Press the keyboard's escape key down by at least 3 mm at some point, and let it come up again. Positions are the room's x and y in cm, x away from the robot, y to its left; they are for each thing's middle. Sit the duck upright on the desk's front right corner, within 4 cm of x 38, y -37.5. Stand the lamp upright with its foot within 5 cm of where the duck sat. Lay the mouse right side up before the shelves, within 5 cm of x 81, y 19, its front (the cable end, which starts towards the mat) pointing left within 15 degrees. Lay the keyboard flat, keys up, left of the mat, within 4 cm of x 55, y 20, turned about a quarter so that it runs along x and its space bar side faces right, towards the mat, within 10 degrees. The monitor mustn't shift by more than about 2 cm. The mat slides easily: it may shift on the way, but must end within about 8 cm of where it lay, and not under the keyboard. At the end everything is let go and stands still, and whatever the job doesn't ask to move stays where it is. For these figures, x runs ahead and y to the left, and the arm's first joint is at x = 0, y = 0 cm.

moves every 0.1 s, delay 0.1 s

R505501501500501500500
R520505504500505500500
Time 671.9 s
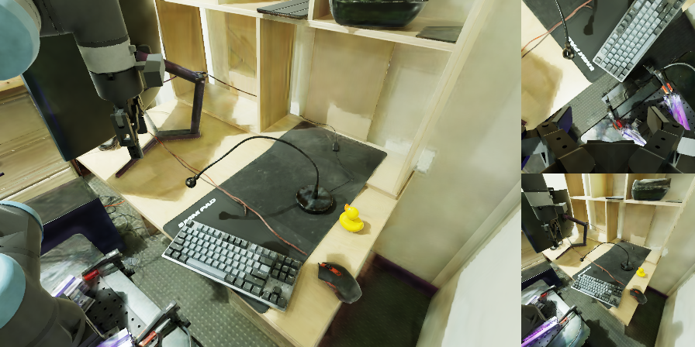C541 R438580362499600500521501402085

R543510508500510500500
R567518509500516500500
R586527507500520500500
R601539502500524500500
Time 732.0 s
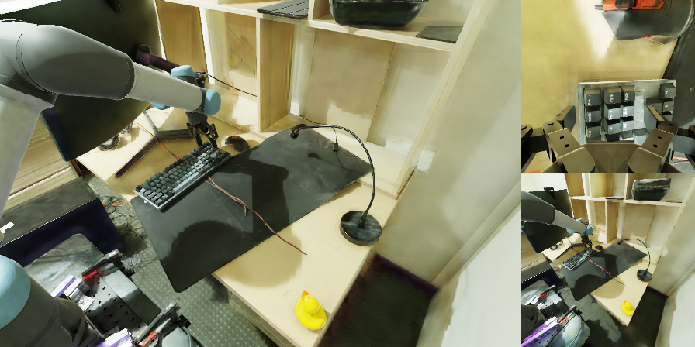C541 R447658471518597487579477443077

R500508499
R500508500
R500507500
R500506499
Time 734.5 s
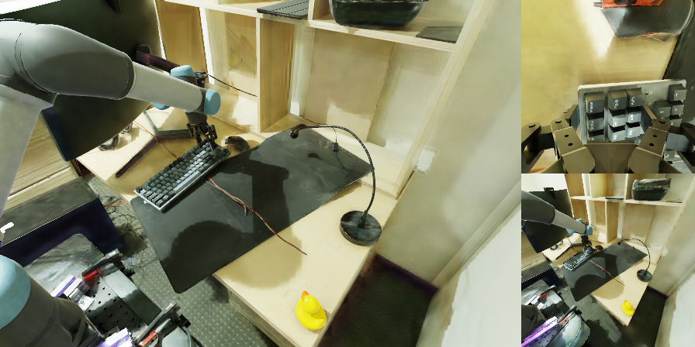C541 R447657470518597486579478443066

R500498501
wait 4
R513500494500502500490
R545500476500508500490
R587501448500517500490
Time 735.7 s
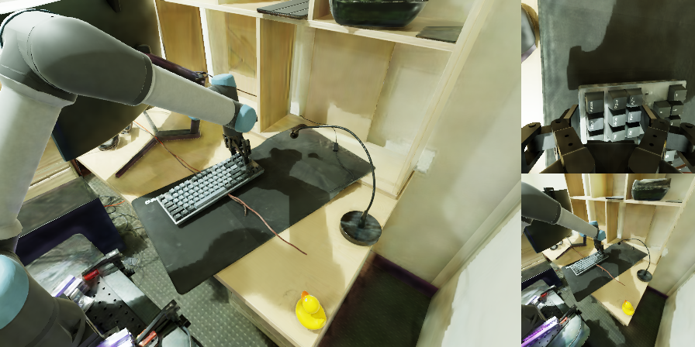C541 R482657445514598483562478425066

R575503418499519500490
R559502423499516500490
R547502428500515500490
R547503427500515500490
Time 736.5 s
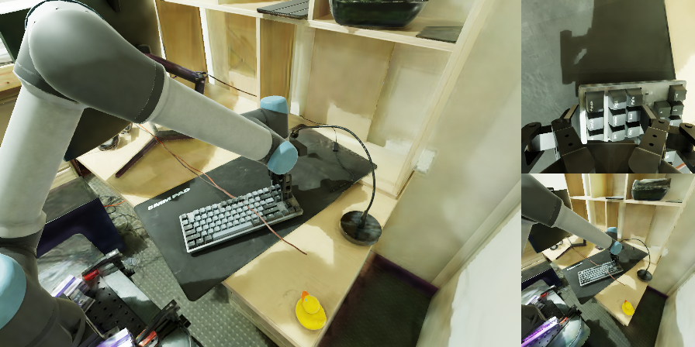C541 R516657403508597479535478409066

R499502498
R499502499
R500502499
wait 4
R493501506500497500490
R475501522500488501490
R447501544501476501490
R419499562501463501490
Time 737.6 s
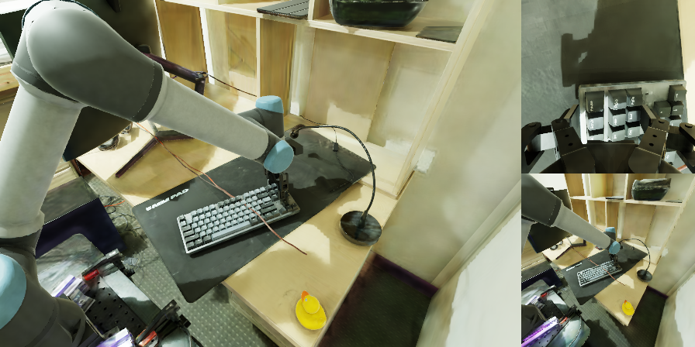C541 R508658410510598480547478415066

R395497571501454500490
R377496570501448500490
R365495562501446500490
R363495550500446500490
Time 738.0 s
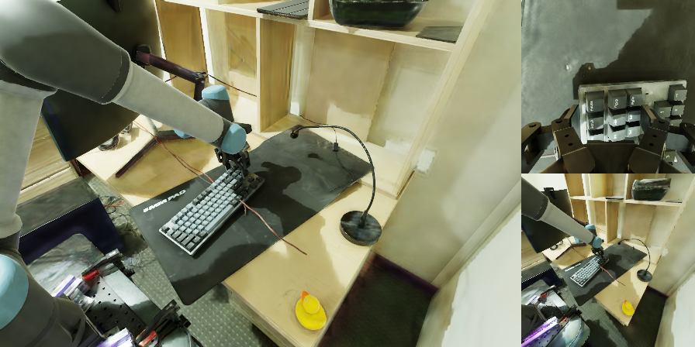C541 R473658432518598489584479450066

R369494536500450499490
R385495523500456499490
R409495513501466499490
R442496507501478499490
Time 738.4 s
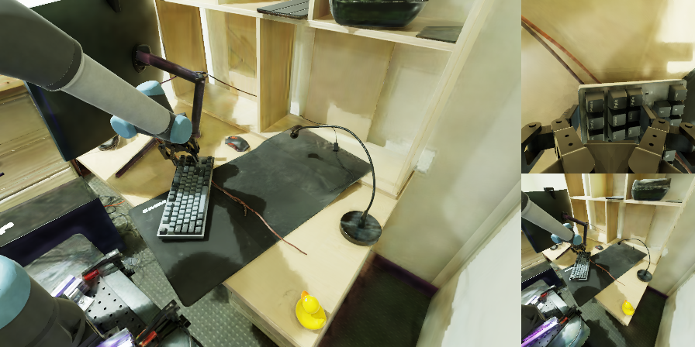C541 R428657445522598501597478507066

R473496503501490500490
R493496502501497500490
R499496502
R499496502
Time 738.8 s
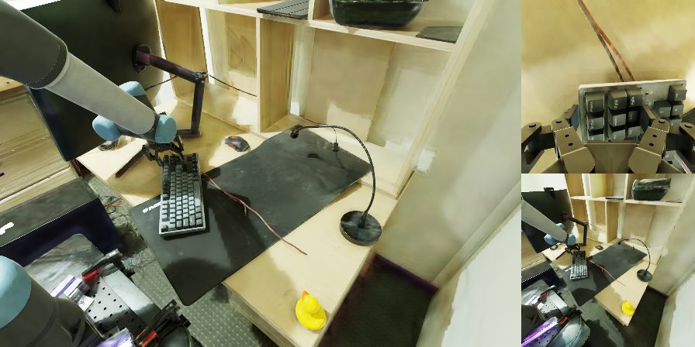C541 R418657446522598504595478521066

R499496502
R499496502
R499497502
R499498502
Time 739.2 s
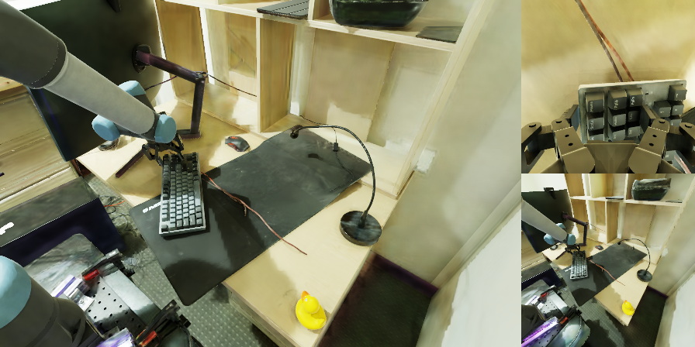C541 R418657446522597504595478521066

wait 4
R510500494
R532502477500497500490
R556504455500495500490
R568505439499494500490
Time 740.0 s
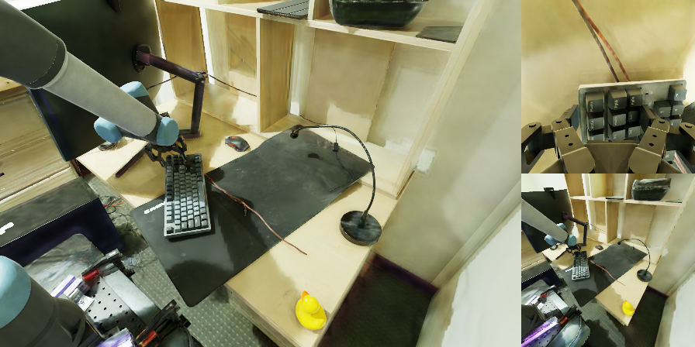C541 R424656442522597506595477523066

R562504437499495500490
R542503453499496500490
R519502476
R505502492
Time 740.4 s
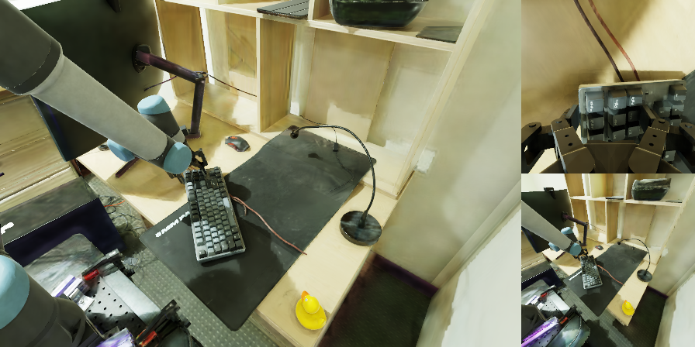C541 R443657423522597507593477529066

R501501497
R501501497
R501502498
R501502498
R500502498
R500502498
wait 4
R498500511500498500490
R492499540500494500490
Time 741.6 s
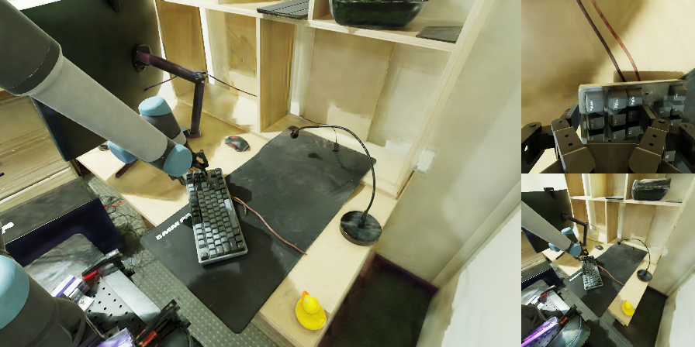C541 R443658422522597506593478529066

R482498574500488500490
R471497595500485500490
R465497591501485500490
R470498565501489500490
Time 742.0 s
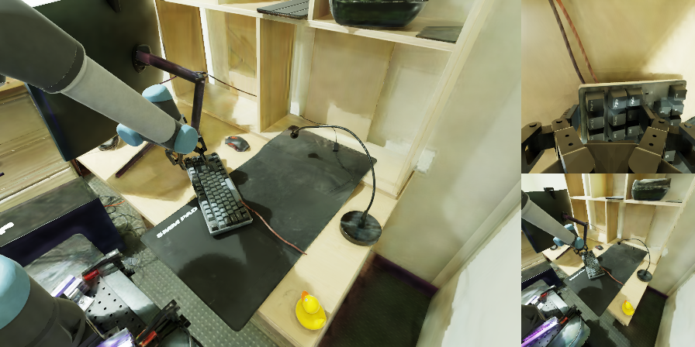C541 R436657451520597510587478543065

R483499532500494500490
R494499509
R498499502
R498499502
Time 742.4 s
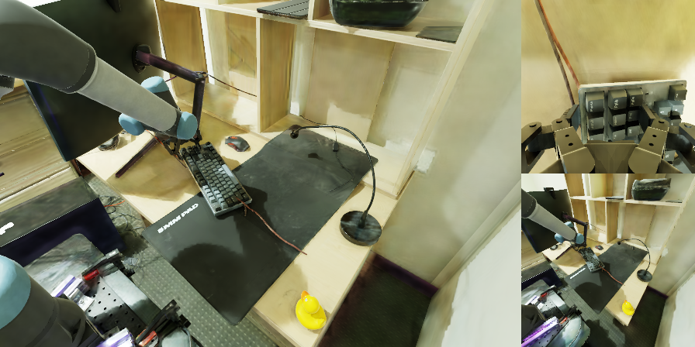C541 R432657459520598510585478548065

R498499502
R498499502
R498499502
hold
R500500502500501500490
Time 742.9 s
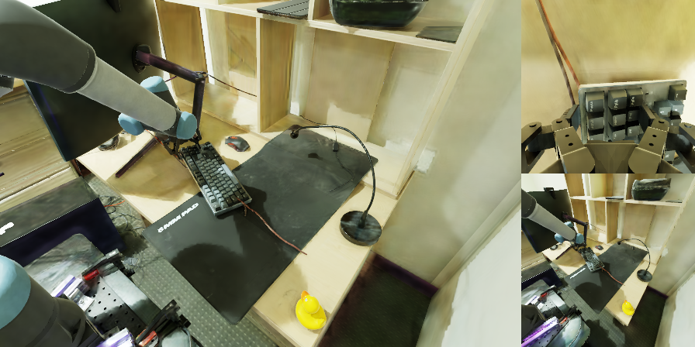C541 R432657459520597511585478548065

R502500503500505501490
R504500505500510501490
R506501507500515502490
R509502509500519502490
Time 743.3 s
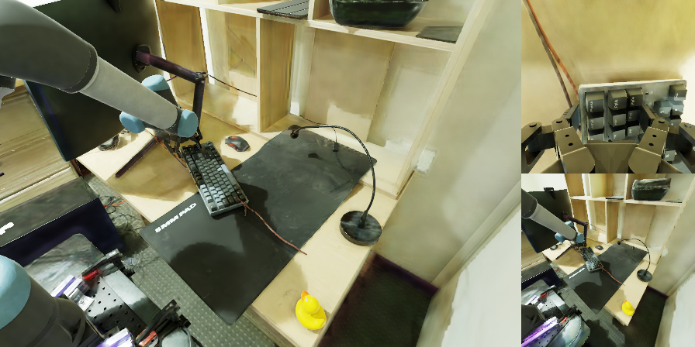C541 R433656460520598509588478541065

R511502510500523502490
R512501511499526502490
R513501511499529502490
R514500511499530501490
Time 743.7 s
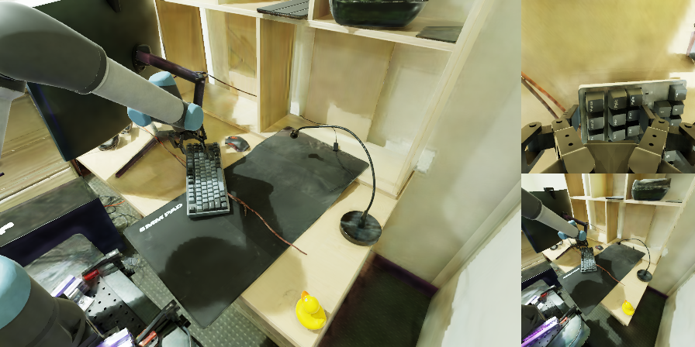C541 R436657464519598503597481514065

R514500510499530500490
R514500510499530500490
R513500509499529499490
R513499508500528499490
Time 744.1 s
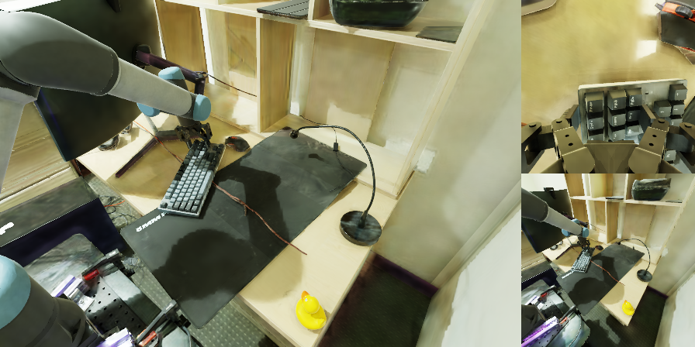C541 R440656468519598495596481478065

R512499507499526498490
R510499505499523498490
R508499504499519498490
R506499502500514499490
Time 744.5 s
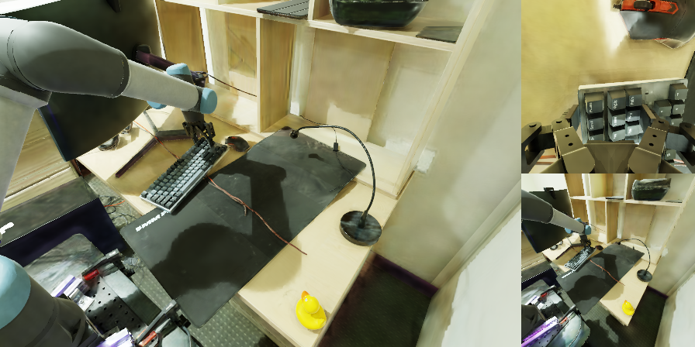C541 R444656471518598488584478450066

R504500502500509500490
R503501500500504500490
R502501500
R502501499
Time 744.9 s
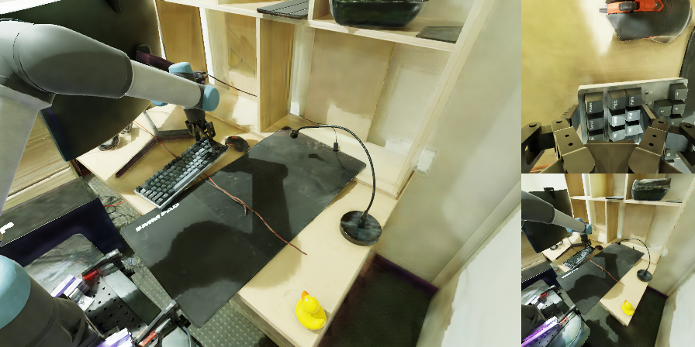C541 R445655472518597487578478442065

R502501499
R502501499
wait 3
R509500494500503500490
R533500481500512500490
R567500460500525501490
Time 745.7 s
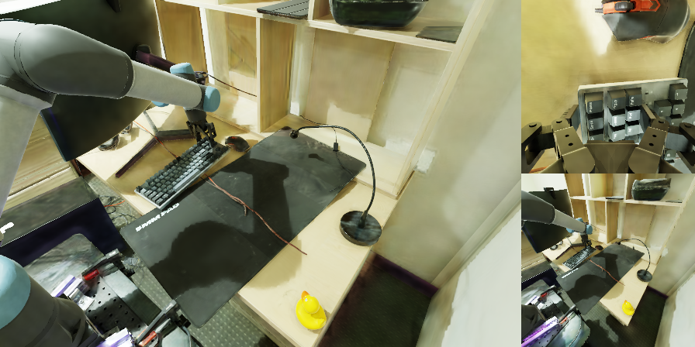C541 R448656470517597486577478440065

R597498436501537501490
R614496412502547500490
R619495392501553500490
R576495426501536500490
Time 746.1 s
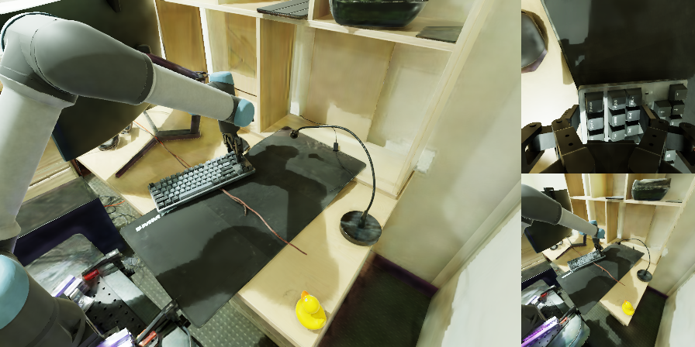C541 R481657445508598480540479411065

R570495418500537500490
R570496401500543499490
R561496412500538499490
R548495415500536499490
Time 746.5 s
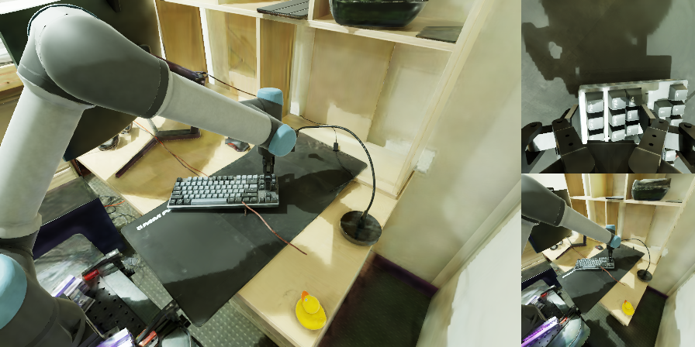C541 R509657410497598479489478403065

R541495410500537500490
R547495387499545500490
R530496412499535500490
R516496445500522500490
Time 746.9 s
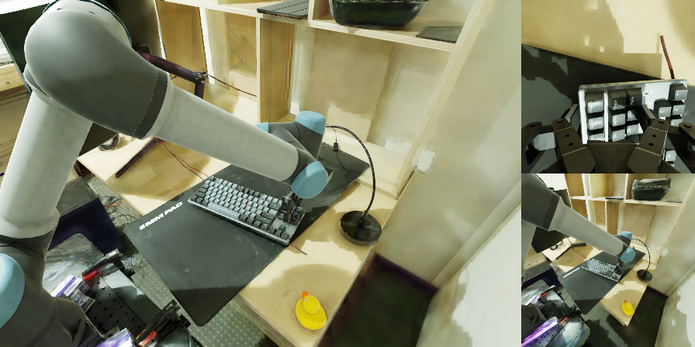C541 R523656377487597481446477419065

R506496477500510500490
R502496495
R501496501
R500498500
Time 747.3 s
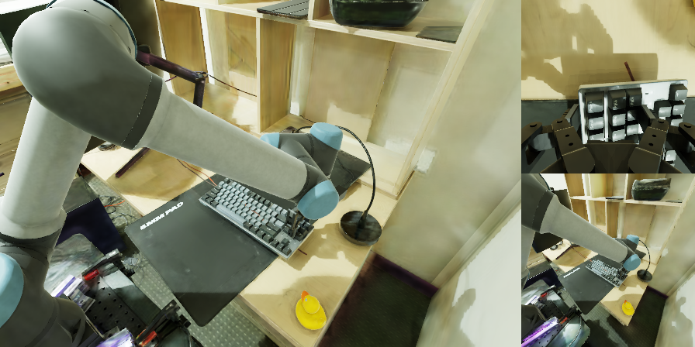C541 R526656367484597483435477427065

R500498500
R500498500
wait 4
R494499515500496499490
R477499550500485499490
R450499595500471500490
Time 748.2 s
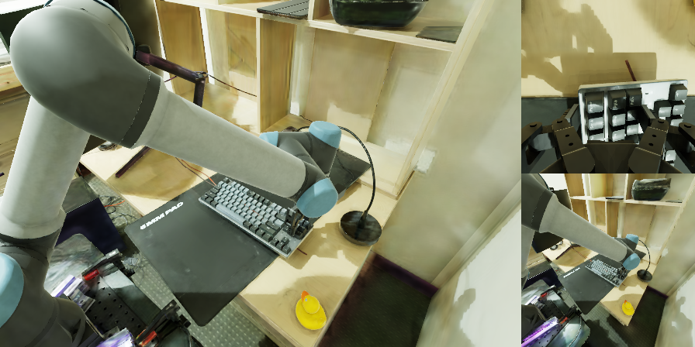C541 R525655370486597482437477426065

R424500624500460501490
R443502585500472501490
R436503578500473500490
R433504571500474500490
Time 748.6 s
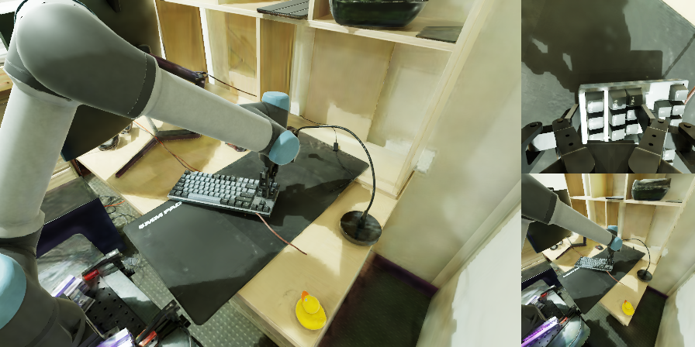C541 R504654406494598479471478407064

R429504572500474501490
R465504532499487501490
R490504508499497501490
R498504500
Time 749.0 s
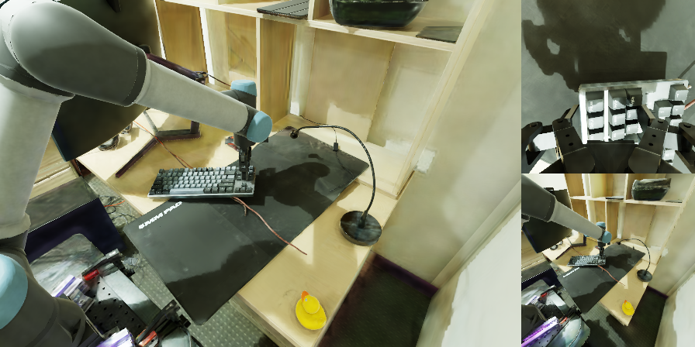C541 R487654425499598478493478403064

R498504500
R498504500
R499504500
R499503500
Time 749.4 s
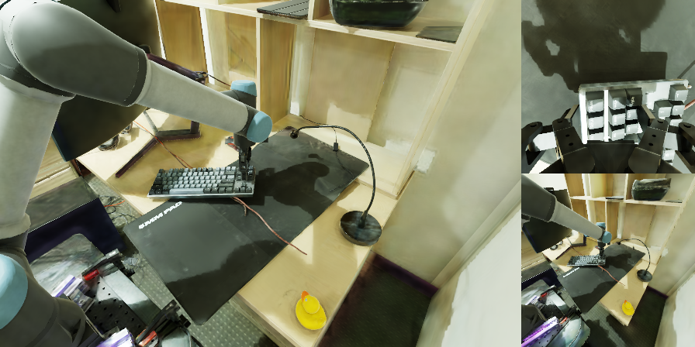C541 R487655425498597478493477403064

R499502500
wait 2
R495501507500496500490
R484501526501487500490
R468501550501474500490
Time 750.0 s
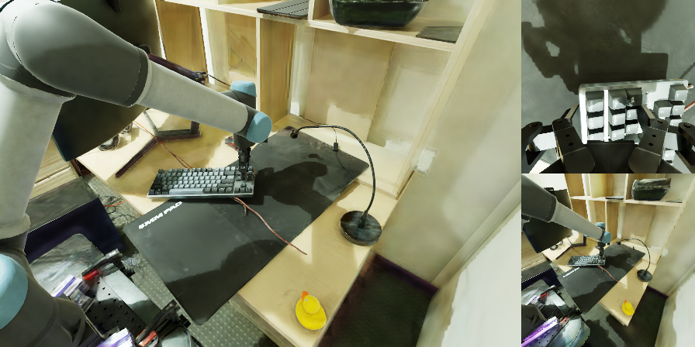C541 R485655427499597478499478403064

R451501571501464500490
R437501581500457500490
R427502581500456499490
R425501573499458499490
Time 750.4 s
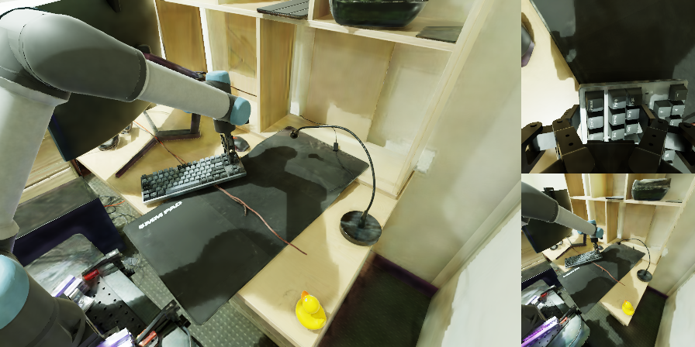C541 R468656451508598480539478411064

R434501558499466499490
R455500537499478500490
R480501515500490500490
R496500503
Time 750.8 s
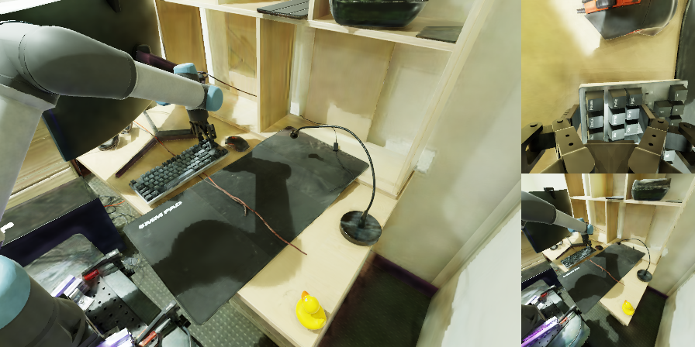C541 R447656471516597484570478432064

hold
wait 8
R501502500
R501506500
R501507500
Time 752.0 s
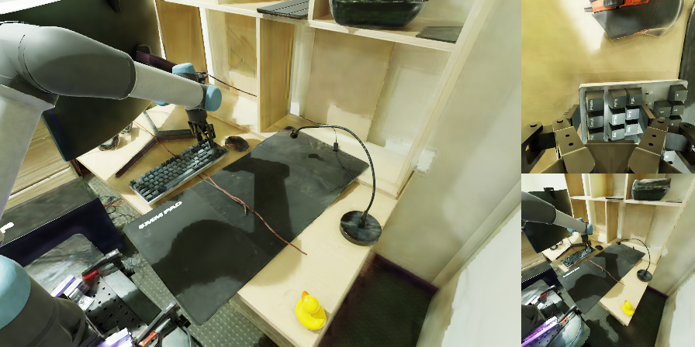C541 R446657471516597484571478433064

R500508500
R500506500
R500507500
R500505499500501500514
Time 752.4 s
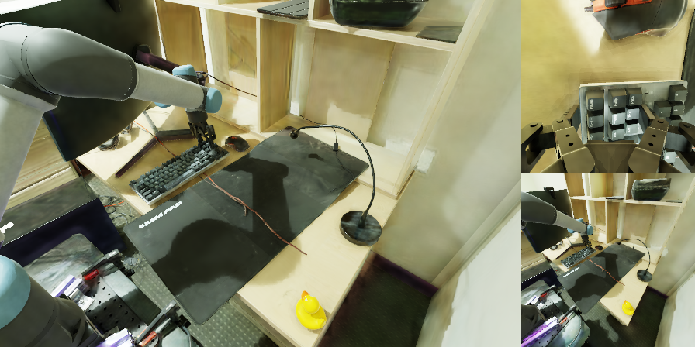C541 R446658471516597485571477433064

R500505500500501500513
R499504500500501500513
R499504500500500500509
R499499499
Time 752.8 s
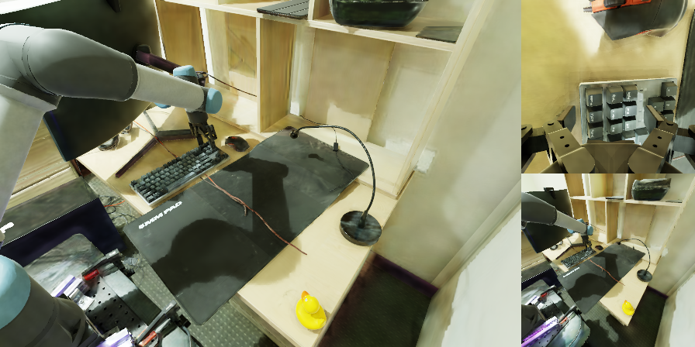C541 R447658472517597485571477433077

R498494499
R498489500
R499488500
R499487501
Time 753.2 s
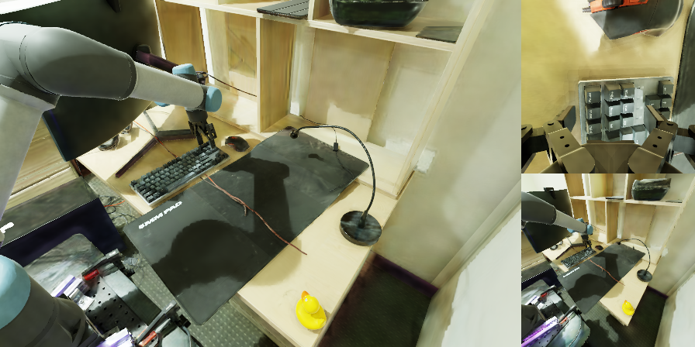C541 R446656471517597484571477433077

R499486501
R499489501
R499494501
R499497501
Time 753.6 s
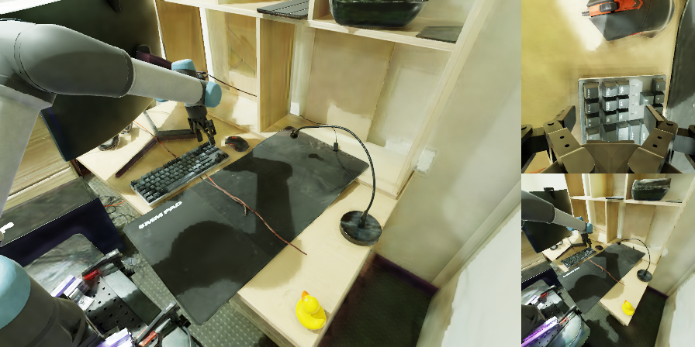C541 R446653471517597484571477433077

R499498501
R499498501
R499498501
R499498501
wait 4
R498499497
R495498488499500502500
R490497474498500504500
R484497458497500506500
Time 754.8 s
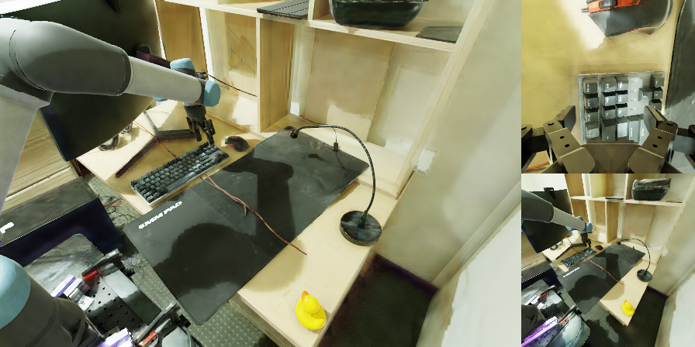C541 R445652468515598484571478433077

R479496444496500508500
R474496433496500509500
R469496423495500510500
R463497415495501511500
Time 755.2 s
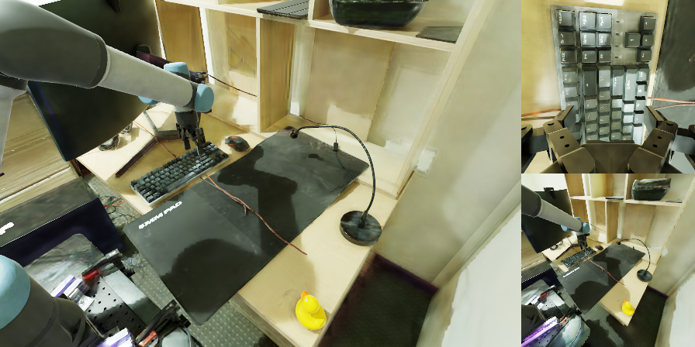C541 R436650449506598480573482434077

R457498408495501511500
R453500405495501512500
R450503404496501512500
R448505406496502512500
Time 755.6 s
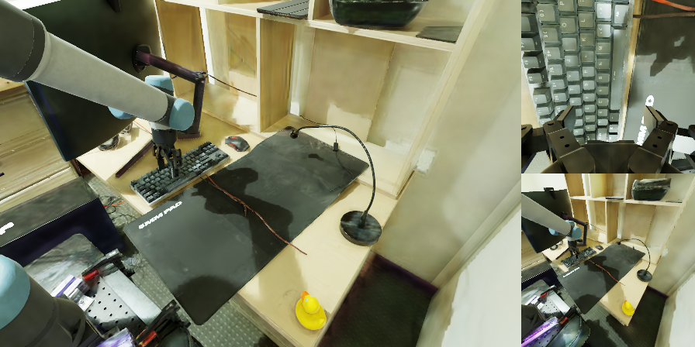C541 R419649416491596474575489434077

R448507410496502511500
R450507418496502510500
R455508428497502509500
R462507441498502507500
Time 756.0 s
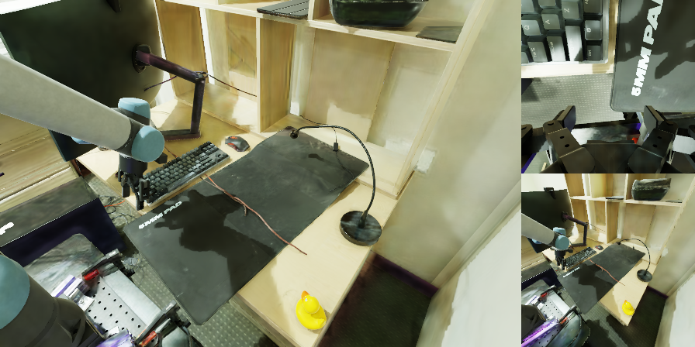C541 R400651385478593470574496433077

R471507455499501506500
R482505472499500504500
R492503487
R498502496
